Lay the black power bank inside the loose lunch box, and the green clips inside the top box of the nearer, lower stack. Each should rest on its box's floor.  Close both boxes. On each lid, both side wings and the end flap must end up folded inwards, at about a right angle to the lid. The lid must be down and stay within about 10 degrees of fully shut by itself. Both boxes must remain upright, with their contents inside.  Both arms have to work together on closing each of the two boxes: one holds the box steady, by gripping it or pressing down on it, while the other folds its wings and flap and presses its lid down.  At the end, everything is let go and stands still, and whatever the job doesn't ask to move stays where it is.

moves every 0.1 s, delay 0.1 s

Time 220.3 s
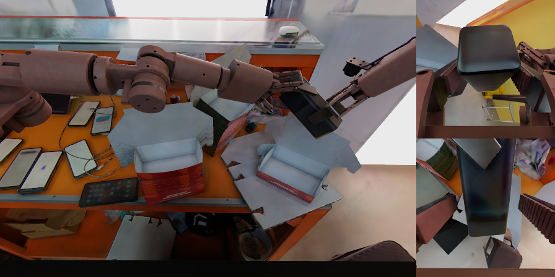C546 R560574339467588534571500570080e639537319 L554569346594532512534412468056e412542324 E500546

R499503501
R500502500
hold
hold
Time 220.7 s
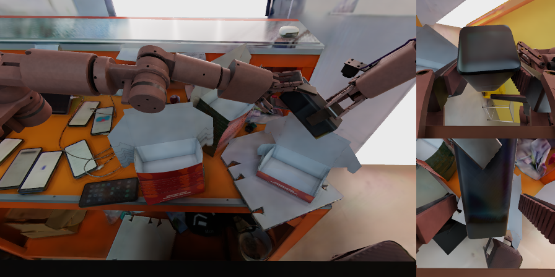C546 R559575339467588534571500570080e639537319 L554569346594532512534412468056e412542324 E500546

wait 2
R500500500500500500460
R500500500500500500460
R500500500499500500460
R500500500500500500460
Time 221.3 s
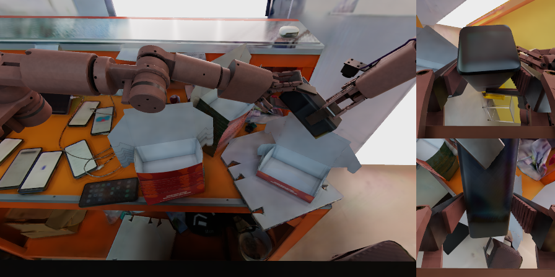C546 R559575339466588534571500571056e639537319 L554569346594532512535412467056e412542324 E500546

R500500500500500500460
R500500500500500500460
hold
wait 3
L500500500500500500521
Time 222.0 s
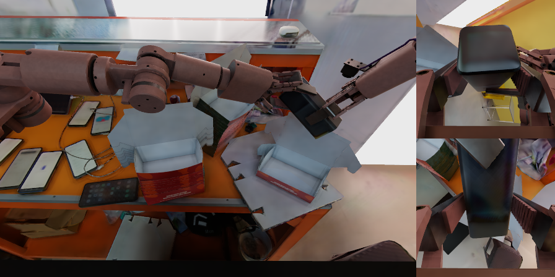C546 R559575339466588534571500571056e639537319 L554569346594532512535412468056e412542324 E500546

L500500500500500500521
L500500500500500500519
L500500500500500500505
hold
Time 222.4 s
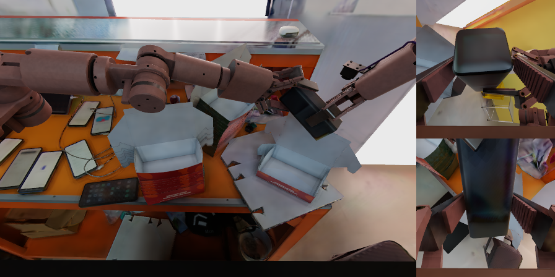C546 R560576339467588533571500571056e639538319 L554569346594532512534412468075e411542325 E500546

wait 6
L494498499
L489496499
L487496499
L487496500
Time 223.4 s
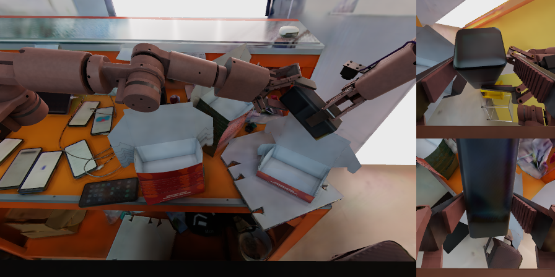C546 R560576339467588533571500571056e639538319 L552567345594532512534412468075e409542325 E500546

L487496500
L487496499
L487495499
L492497500
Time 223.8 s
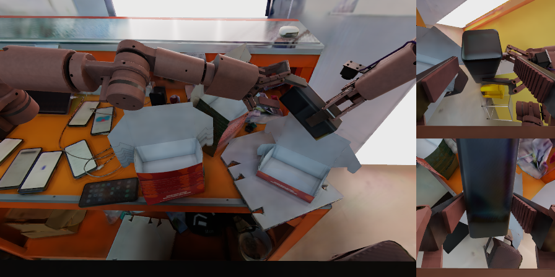C546 R560576339467588533571500571056e639538319 L546565345594532512534412468075e403541326 E500546

L492501498501500502500
L489504495502501504500
L488503495502501504500
L489502496502500504500
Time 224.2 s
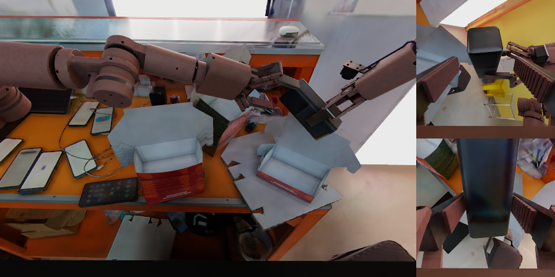C546 R560576339467588533571500571056e639538319 L542566343593535512537413466075e400539326 E500546

R501506499497499498490 L493506496503500506493
R503512498495499495490 L496510494504501507493
R503513497495499494490 L497510494504501507495
R502513497495499494490 L497511495504500508500
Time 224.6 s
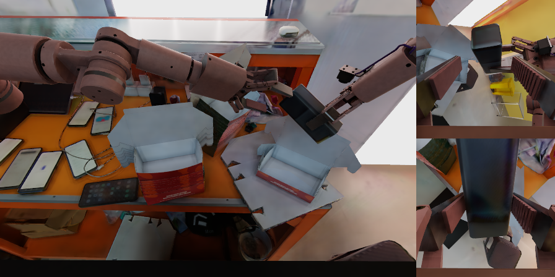C546 R561579338471591529570500571056e637539320 L539568342589543513544419462069e399535325 E500546

R503513497494499495490 L497511494504500508495
R503513497494498495490 L497510493503501507495
R503514497495499494490 L497510494504501507500
R503513497495499494490 L497511494504500508500
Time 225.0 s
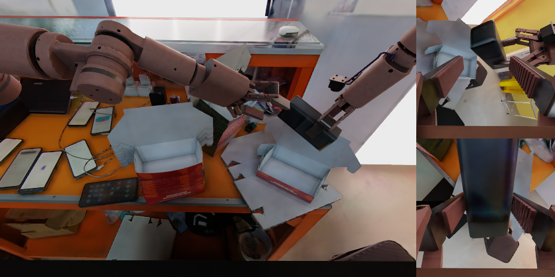C546 R562585337479596521569500572056e633540322 L537573339584552515553427457065e402530324 E500546

R503513497494499495490 L497511494504500508494
R503513497494499495490 L497510494504501508494
R503514497495499494490 L497510494503501507500
R503513497495499494490 L497511493503501507500
